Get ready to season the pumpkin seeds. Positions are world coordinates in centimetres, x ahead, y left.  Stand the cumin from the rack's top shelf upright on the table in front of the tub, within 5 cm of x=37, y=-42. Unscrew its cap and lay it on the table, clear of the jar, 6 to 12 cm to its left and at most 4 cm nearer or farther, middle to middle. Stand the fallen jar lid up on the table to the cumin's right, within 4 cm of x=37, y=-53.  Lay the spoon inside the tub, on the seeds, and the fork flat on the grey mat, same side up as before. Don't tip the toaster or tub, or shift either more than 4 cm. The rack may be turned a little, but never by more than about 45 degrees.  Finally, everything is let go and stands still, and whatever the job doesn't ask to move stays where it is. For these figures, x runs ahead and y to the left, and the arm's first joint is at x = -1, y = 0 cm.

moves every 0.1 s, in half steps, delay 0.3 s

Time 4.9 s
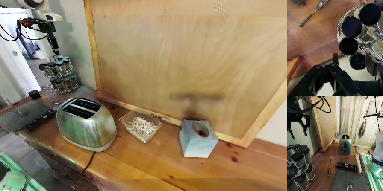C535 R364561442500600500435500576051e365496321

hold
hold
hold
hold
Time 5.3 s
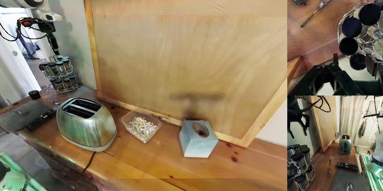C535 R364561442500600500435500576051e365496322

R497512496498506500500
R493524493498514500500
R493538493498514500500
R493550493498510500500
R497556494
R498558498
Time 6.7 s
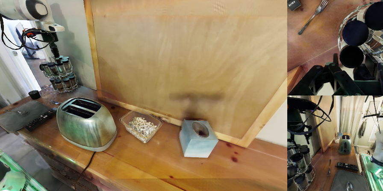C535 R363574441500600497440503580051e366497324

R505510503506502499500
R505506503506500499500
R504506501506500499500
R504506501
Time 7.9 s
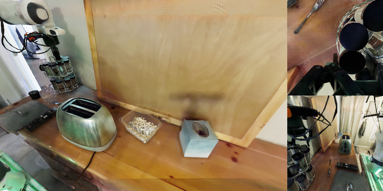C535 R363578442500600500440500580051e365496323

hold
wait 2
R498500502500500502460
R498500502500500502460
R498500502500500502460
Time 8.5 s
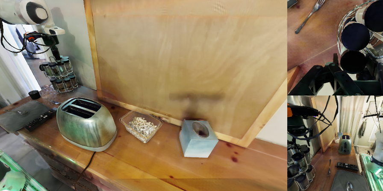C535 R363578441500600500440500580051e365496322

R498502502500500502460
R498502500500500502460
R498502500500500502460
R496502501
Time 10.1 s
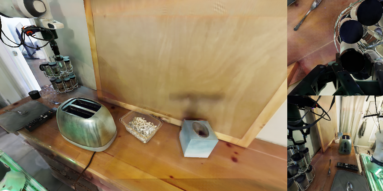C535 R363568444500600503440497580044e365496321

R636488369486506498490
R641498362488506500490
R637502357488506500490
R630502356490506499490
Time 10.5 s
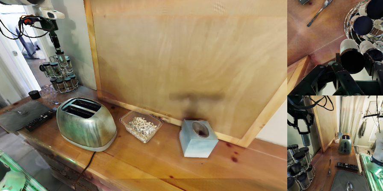C535 R374558436500600500441500581044e365494317

R624502356490506499490
R622500357492506499490
R622498357492504499490
R623498359494504499490
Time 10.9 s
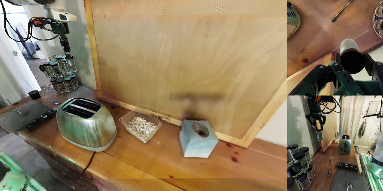C535 R396559419499600495443504582044e365492306

R625496358493504497490
R625494360495506497490
R627494360495506495490
R629492362497504492490
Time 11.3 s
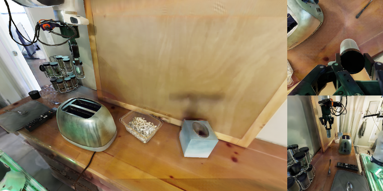C535 R413560403498600494445504584044e364490299

R632492363499504490490
R632490367501504490490
R632490369500504488490
R630496370501504490490
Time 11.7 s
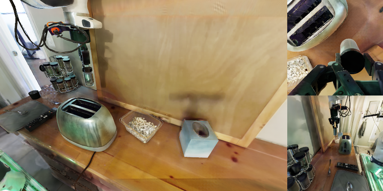C535 R433560384496600494448504585044e363490292

R630502370501504490490
R628516368499504492490
R626528368497504492490
R621552375495504495490
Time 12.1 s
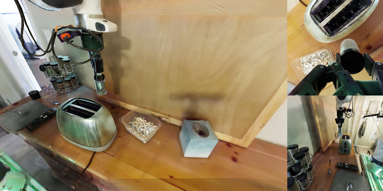C535 R453560365499600496450502587044e364490288

R616572382492504497490
R602602394490502499490
R589622404488500502490
R573636419488500502490
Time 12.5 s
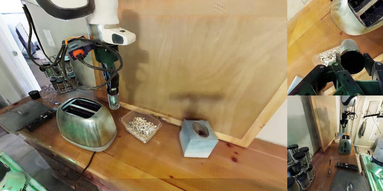C535 R473566344500600500453500588044e367490287

R564640430488500504490
R555624447492500501490
R549604462
R541588474
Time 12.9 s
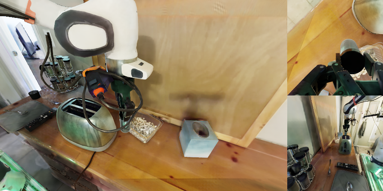C535 R485584330499600497454502589044e375491292

R531578479
R524570486
R517564491
R516548498
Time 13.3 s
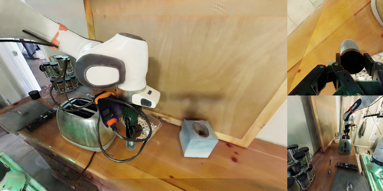C535 R491602324498600495455503589044e383493297

R516534500499498496490
R514526500
R512522498
R510512499
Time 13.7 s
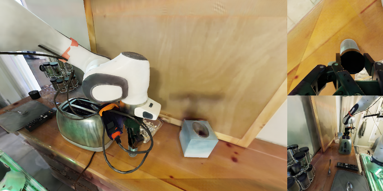C535 R492612323498600495455503589044e388495300

R510506499
R510506499
R510506499
R510506499
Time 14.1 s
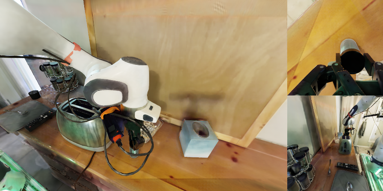C535 R493615323499600496455504589044e389495301

R510506499
R510506499
R508506499
R508506499
R506506499
R504506497
R502506498
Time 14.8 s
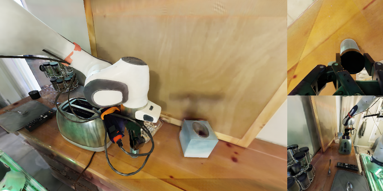C535 R494615323500600496454504589044e389495302

R500506498
R500506498
R500506498
R497506496
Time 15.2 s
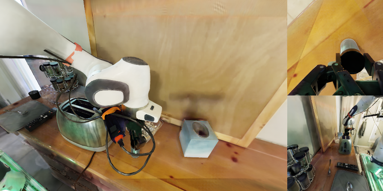C535 R495615323500600496454504589044e390495302

R497506496
R497506496
R497506496
R497506496
R495506497500480500490
R495506495500458502490
R493508493498424502490
R493508491498400502490
R492508489498382500490
R490508489500374500490
R490508487500370500490
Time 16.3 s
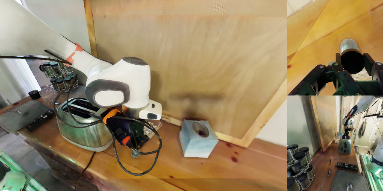C535 R495615323501600496434504575044e390496302

R488508488500370500490
R486508488500368500490
R484506490500368500490
R483506492500384500490
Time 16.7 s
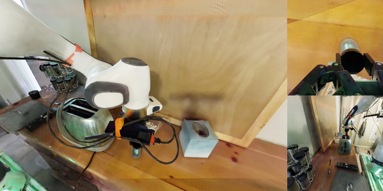C535 R497615323503600497404504529044e390495301

R481506495502402500490
R482496499502438500490
R482484501504466499490
R482470503504484497490
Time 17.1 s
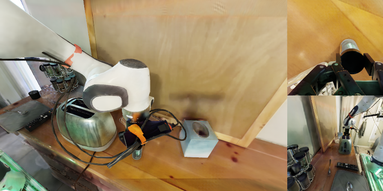C535 R498615322505600499409504458044e390495300

R482454503504494497490
R469440507
R455426509
R429432510502500502490
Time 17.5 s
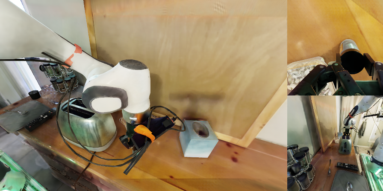C535 R498615322505600500419504441044e390495300

R408442509501500504490
R420458504
R437468499
R457474496
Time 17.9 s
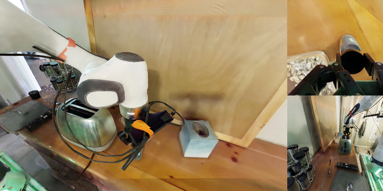C535 R496609323506600502421506439044e386494297

R467476497
R473476498
R475476498
R478476501
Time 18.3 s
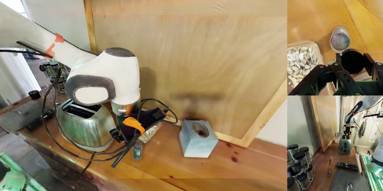C535 R490608323505600502421505439044e381492295

R484482502
R490490501
R496498499
R502504498
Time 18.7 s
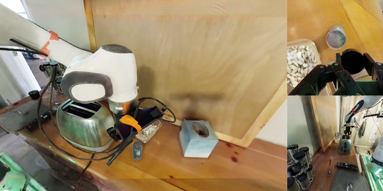C535 R488606323504600501420504440044e379492294

R506506497
R506504499
R506504501
R506504501
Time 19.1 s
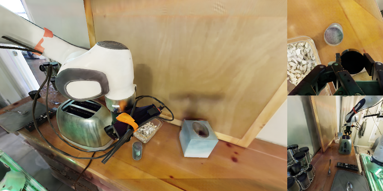C535 R486604323504600502420505440044e377491292

R506504501
R506502501
R508502501
R508500501
R508498501
R506498501
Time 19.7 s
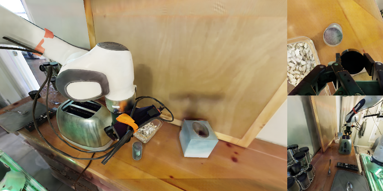C535 R486605323504600501420504440044e377491292

R504498501
hold
hold
hold
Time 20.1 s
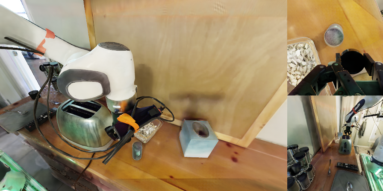C535 R487605323504600501420504440044e377491293

hold
R485502506500504502490
R467502511500508502490
R442524515499514508490
R417544514496520513490
R416574506496516513490
R427594499494510511490
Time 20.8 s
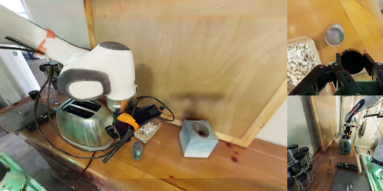C535 R486605324504600501419504442044e377491293

R455602495497506507490
R477606495
R494588501500504498490
R503570506503504495490
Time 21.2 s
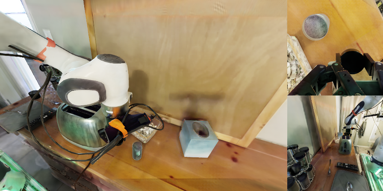C535 R477615325497600499416497446044e378492294

R503552508505504495490
R501540510506504497490
R495536509
R493534507
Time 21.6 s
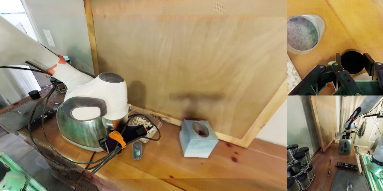C535 R476628324498600497416497447044e384493298

R495524509
R495514509506500497490
R496506511506500497490
R496502511506500497490
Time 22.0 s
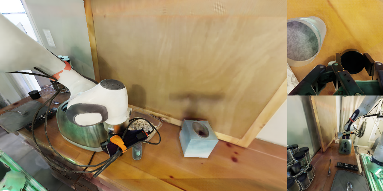C535 R477633324499600497415498448044e388495300

R493504509506500499514
R489504508506500499509
R489504508504500499509
R491504505
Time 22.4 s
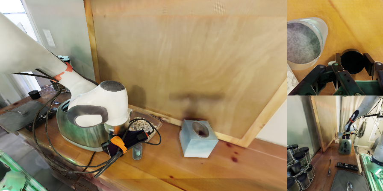C535 R478634325500600498415499448044e389495301

R492502503
R496498501
R498496498
R499496496
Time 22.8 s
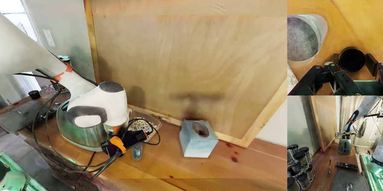C535 R477635326500600499415499448052e389495301

R499496496
R499496496
R500496498
R498496500
hold
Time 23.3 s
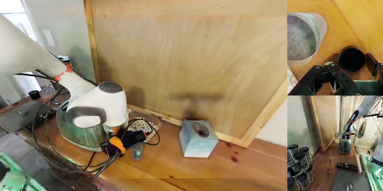C535 R477635326500600499415500448052e389495301

hold
hold
hold
hold
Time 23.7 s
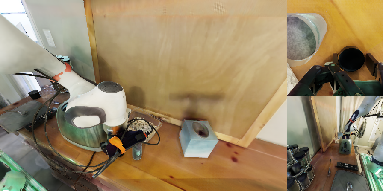C535 R477634326500600500415500448052e388495300

R506474501502502498500
R515446504503502495500
R519398507505502493500
R522360509505502493500
R512328514501506494500
R503310518495512493500
R482314545484526488500
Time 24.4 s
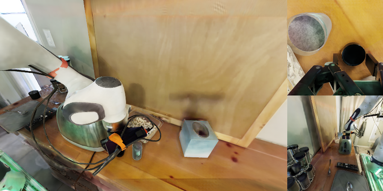C535 R478627327503600502415504448052e384493298

R466324572473540484500
R458348601462550473500
R461366619452556465500
R446394617449550455500
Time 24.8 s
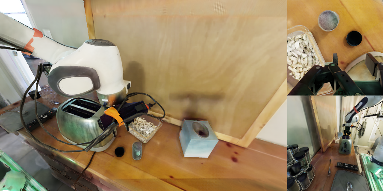C535 R479601331508600501412508453052e371491291

R433412611448542451500
R413436598458526446500
R400450588465512442500
R389466583477496439500
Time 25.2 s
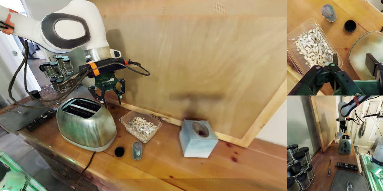C535 R469580348523594476406515470052e362490291

R380474580487484437500
R372486577497472436500
R368490576503464437500
R366498580509454438500
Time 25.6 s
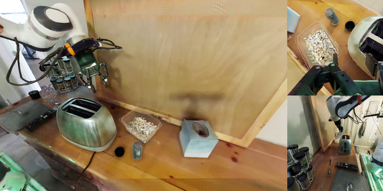C535 R455574362543581460410532470052e358490294

R367504588513448439500
R364506595518442445500
R363508599521440448500
R357506602526440456500
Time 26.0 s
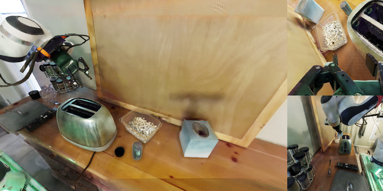C535 R431573377574561471434558452052e348492288

R351504603527440462500
R347502601530442471500
R341500598531442479500
R338498593535446489500
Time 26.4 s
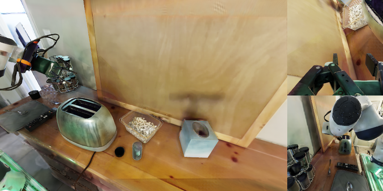C535 R410575391592540501468575442052e342493284

R333494587536448499500
R331490577540450512500
R331486571544452524500
R333482559549456541500
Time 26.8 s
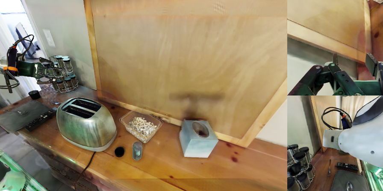C535 R387576403591527531494584446052e339494281

R331478549551458555500
R329486547551460571500
R327492546550460580500
R347510559542466579500
